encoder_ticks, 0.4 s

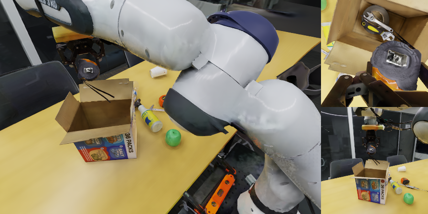R joints 59 44 -71 -66 40 86 17, 659 206 427, 1 -1 -100, 32 95 -1, 72. Camera 57 422 780, 54 -51 -67, -69 -73 0
2721,2548,1238,1302,2501,3025,2244,72

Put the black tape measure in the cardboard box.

2755,2555,1234,1228,2511,3080,2228,32
